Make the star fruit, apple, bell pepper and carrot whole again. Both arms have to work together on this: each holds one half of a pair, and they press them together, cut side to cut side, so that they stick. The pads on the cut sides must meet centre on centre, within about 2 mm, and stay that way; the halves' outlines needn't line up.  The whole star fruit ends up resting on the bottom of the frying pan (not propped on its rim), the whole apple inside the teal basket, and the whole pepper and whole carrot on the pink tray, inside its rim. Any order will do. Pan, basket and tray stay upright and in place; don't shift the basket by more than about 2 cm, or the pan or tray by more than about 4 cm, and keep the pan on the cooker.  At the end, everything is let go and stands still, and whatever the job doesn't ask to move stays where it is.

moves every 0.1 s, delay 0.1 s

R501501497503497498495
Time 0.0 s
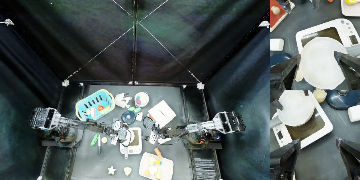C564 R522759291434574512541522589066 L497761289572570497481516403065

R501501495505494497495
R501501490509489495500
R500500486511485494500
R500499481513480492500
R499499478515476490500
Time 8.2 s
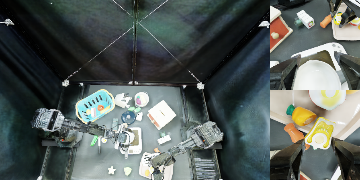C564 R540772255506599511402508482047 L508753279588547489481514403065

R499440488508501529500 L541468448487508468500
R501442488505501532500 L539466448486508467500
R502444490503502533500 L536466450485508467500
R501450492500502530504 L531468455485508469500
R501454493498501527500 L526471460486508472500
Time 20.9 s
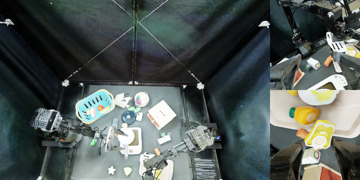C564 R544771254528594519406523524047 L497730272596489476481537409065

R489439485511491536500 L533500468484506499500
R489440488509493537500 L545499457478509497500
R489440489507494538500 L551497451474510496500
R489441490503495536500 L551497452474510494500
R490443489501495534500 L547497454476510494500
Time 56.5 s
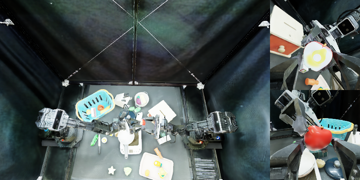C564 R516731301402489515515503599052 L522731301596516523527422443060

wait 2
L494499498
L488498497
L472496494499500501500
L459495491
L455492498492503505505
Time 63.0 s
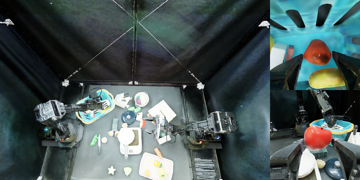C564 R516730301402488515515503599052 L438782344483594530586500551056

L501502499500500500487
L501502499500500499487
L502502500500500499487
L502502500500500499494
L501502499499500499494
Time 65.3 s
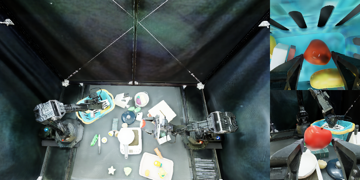C564 R516730300402488515514506599052 L438781343482594529586501551054

R488484472477488507500 L505448504
R486479467474486509500 L506438504
R486478464472485508500 L513440496501510493500
R485478464472484507500 L521448488500519488500
R486481467474485506500 L528459481501527484500
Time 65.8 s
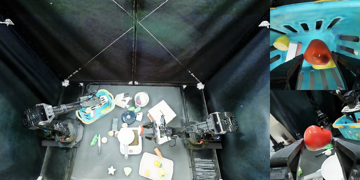C564 R513725289402482503495541591052 L438763344483594529587501549054

R487482469477485505500 L533466476502531483500
R489485474482488504500 L533472473504533483500
R491486479486490503500 L532474472505534484500
R493490485490493502500 L531474472507533484500
R494492489493495502500 L531474471508533484500
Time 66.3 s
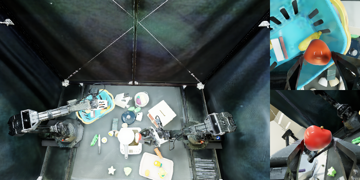C564 R509718276404475490475570567052 L450748334521592532597477501054

R495494493497497501500 L531473469509533485500
R496495495 L530472469510533485500
R497496498 L530472468512532485500
R497495498 L530471467513531484500
R497495499 L530469465514531484500
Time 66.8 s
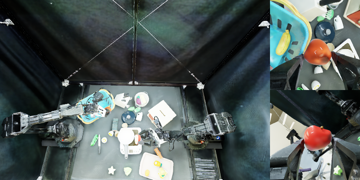C564 R508717274404475488473573563052 L461739324551582527582464456054

R497494498 L530469465515530484500
R498497499 L530468464516529484500
R499499500 L529467464517529484500
R499499500 L529466463518528484500
L529465462519526483500
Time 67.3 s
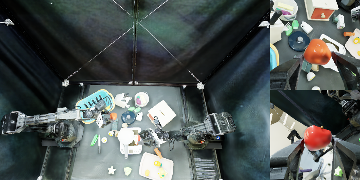C564 R508716274404474487472573563052 L474726309577562514540468414054

L529462461520525481500
L530460460521524480500
L530461460522522480500
L531459458522521479500
L532461457524519478500
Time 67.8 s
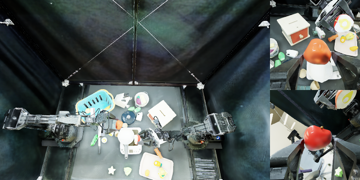C564 R508716274404473487472572563052 L484716296591542501505492400054

L532465457525516477500
L526477461520514480500
L519486472514507484500
L518496474512504485500
L516507477509504486500
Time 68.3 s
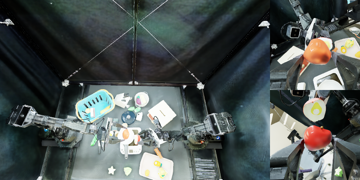C564 R508716274404474487472573563052 L496707280598518488483533407054

L513515477509506488500
L509511483507505491500
L505506487504504493500
L502501491501503495500
L501499493500502497500
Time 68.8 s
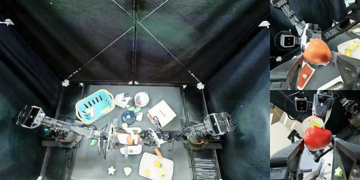C564 R508716274404474487472573563052 L501713274598508484483546413054

L500496495
L500496495
L500496495
L500495496
L500496496
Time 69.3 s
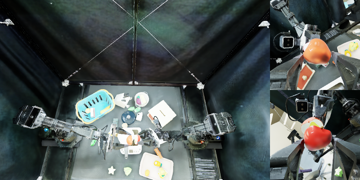C564 R507716274404473487472573563052 L501713273598506484483546413054

L500498498
L501497499
L501498499
hold
hold
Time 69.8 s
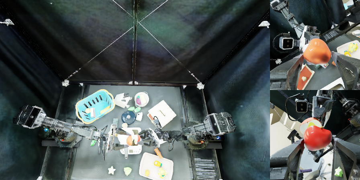C564 R507716274404473487472573563052 L501712273598505483482546413054

hold
hold
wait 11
R495497494499502501500
R490494490499503502500
R492495489
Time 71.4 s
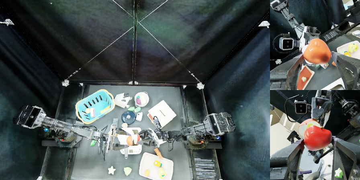C564 R506716274404473489472573563052 L501712272598505483483546413054

R491496493
R489495498
R491498499
R493498500
R493497500
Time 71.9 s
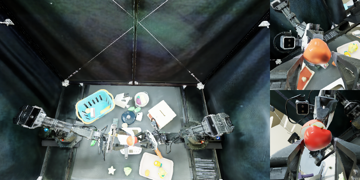C564 R503714271405472490472573562052 L501712272598505483483546413054

R494497500
R493498500
R493496500
R495497500
R495498500
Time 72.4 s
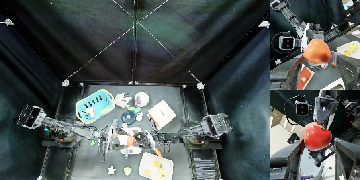C564 R500713271404472490472573562052 L501712272598505483482546413054

R494497500
R494496502
R495497503 L500501503
R495498503 L501501504
R496498504 L501501504
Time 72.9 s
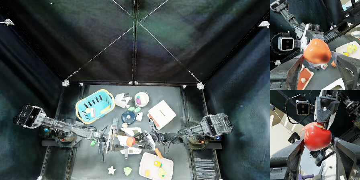C564 R500713270405472489471573562052 L501712271598505482482546413054

R496498504 L501501504
R496498504 L501503504
R496498504 L501502505
R496499504 L501502504
R496498504 L501501505
R496499504 L501502504
R495498505 L501502505
R495499504 L501502505
R496499504 L501502504
R496498504500501500514 L501502504
R496498504500501500514 L501502505
R496498505500501500510 L501502505
R498496502 L501503505
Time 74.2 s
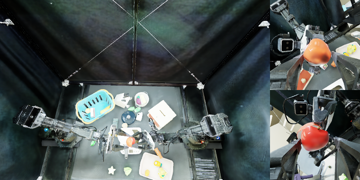C564 R499713270404473489472573563063 L501711271598505482482546413054

R498496501 L501503504
R498496502 L501503505
R498496502 L501503505
R504498503 L495502506
R510500503 L488500507
R526506504 L469497511501499502500
R540512504499500499500 L454495514503499503500
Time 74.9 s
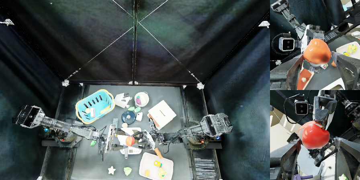C564 R500713271404472490472573563065 L499711272598505482482546413054

R539521496499496489494 L448507532510495510500
R533529485499492479494 L450521547515492516500
R528536477500490471488 L457534559517489522500
R526541474501489468491 L462543563517487526500
R525543474502490467495 L464546563516487530500
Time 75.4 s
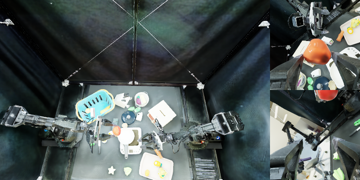C564 R512721269402490484483578560056 L481712286597521491481558421054

R526544474503491466500 L464545564517487532500
R527543475505492466500 L464541562513489534500
R526538475507492467500 L465535561508489533500
R526535476509493468500 L464533556501490534500
R526534478510494469500 L463533553497491535500
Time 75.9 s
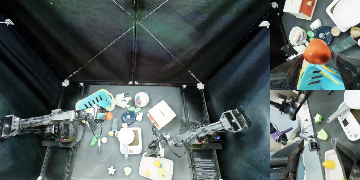C564 R523741257415545472518575564052 L463732316573566517463560429054

R527532479512495469500 L462531550492493534500
R527533481514496470500 L462529547488494533500
R526531483517496471500 L463526543483495530500
R526530484518496471500 L464525540480495528500
R526528486520497472500 L470528532481497522500
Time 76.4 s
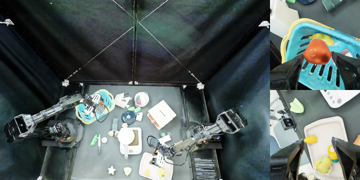C564 R534756248447582480543547577052 L447745337531595509447525419054

R526525487521497474500 L475531525483498516500
R524521489521498477500 L486539513490499509500
R521518491520498480500 L494544505495499503500
R516513493516499485500 L498546499
R512510496513499489500 L497546495
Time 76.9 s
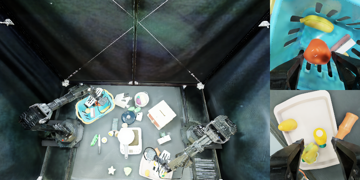C564 R544766243478598503550509586052 L440758346514599494447502415054

R509507497510500492500 L496537494
R508506498509500494500 L494529494
R506503498506500496500 L494521494
R504500499503500499500 L495517494
R502499500 L495511494
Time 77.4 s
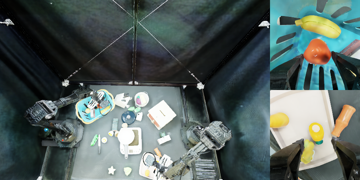C564 R548770242491598517549489587052 L441772346515599494447503415054

L494507494
L494505494
L495504494
L495504494498500502514
L494503494498500502513
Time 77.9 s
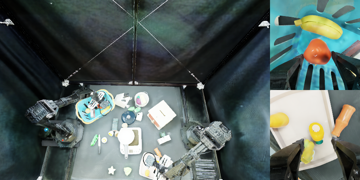C564 R548770241490598518549489586052 L440773346515599494447502415055

L496503495499500501509
L497502496
L499501498
hold
hold
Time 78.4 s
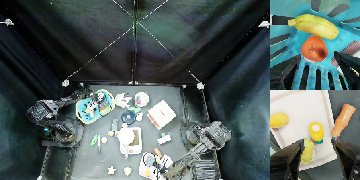C564 R548770241490598518549489586052 L439775345513599492447500415065

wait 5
R502501501498498500500 L500493500
R503501501495497500500 L500486500
R504502502492496501500 L500470500
R504502503490496502500 L503455503
R502504504492498502500 L504443503
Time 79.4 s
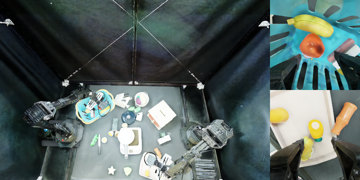C564 R550770241489599513546493589052 L438771343513599491447499415065

R500505503495499501500 L505437502501501499500
R499507502 L518447483497508496494
R499506501 L532458466494515494494
R499506500 L544468451492521492487
R499507501 L548473444490524491487
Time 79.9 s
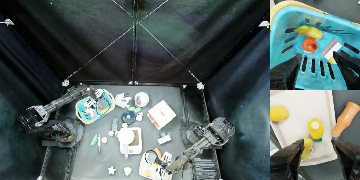C564 R550771242487599506544501590052 L444748336515598485439497421058

R499509502 L549475442489525491491
R499510502 L548476441488526491500
R500511502 L548480439487526492500
R500511503 L548483438487526492500
R499512502 L548492437486526492500
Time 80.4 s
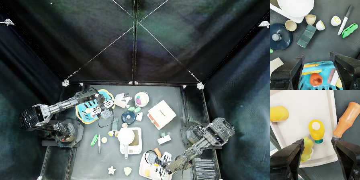C564 R550772242486599505544502590052 L463739311517591462414495450047

R499512502 L548499436486525492500
R499514503 L547508437486523492500
R500515503 L547514438486521492500
R499515502 L545519438486519491500
R499515502 L545521438486518490500
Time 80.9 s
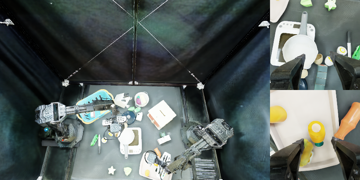C564 R550776242486599505543501590052 L482743285509579440401498484047

R499514502 L542520443487515490500
R500514502 L538518447489512490500
R500511502 L532513456491509492500
R499507502 L527509463492507492500
R500506503 L520505473494505494500
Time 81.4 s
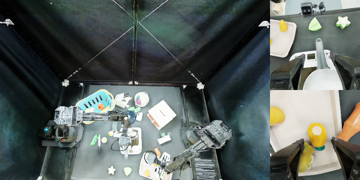C564 R550779241486599505544501590052 L497753263505568427400510503047

R500506503 L515500481496503495500
R500506503501500499494 L510497489498502497500
R500505502501501499494 L507495494499501497500
R499503502501501499487 L505495495
R500502501500500499487 L505494496
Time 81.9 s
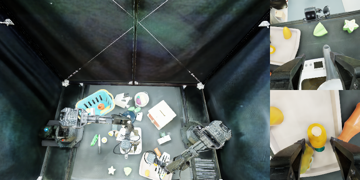C564 R550780242487599506544501590045 L501755258505565424401513505047

R499501501500500500487 L504494496
R499500499500500500487 L503494496
R500500500500500500487 L503495497
R500500500500500500487 L501496498
R499500499500500500494 L501497499
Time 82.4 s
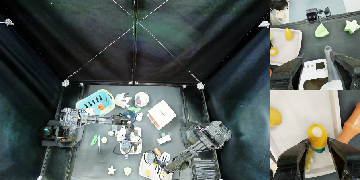C564 R550781242487599506544500590033 L501754258505565424401515505047

R499500500500500500494 L501498500
R499500500500500500494
R500500499500500500504
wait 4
R500493500 L495498497
R499486500 L491495493500501501500
R501470502499498501500 L485493481500501502500
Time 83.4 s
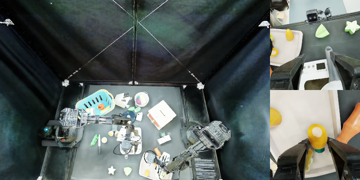C564 R550781242488599507544499590033 L501753257505565424401515506047

R501453504498497503500 L482493470501502503500
R512446519496491506500 L503505461501502504500
R523447534496485509500 L526517458501502504500
R526452544495481515500 L545528460
R524457547494480519500 L552531463501499501500
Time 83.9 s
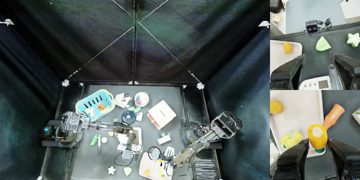C564 R555762250481598502531505595033 L504755243500565424401511509047

R509467538495481522500 L551529469500498499500
R497476529497484522500 L546526471500498497500
R490485518499486518500 L538520477499498497500
R488489513501489515500 L531516480499498497500
R491494508501493510500 L522510487
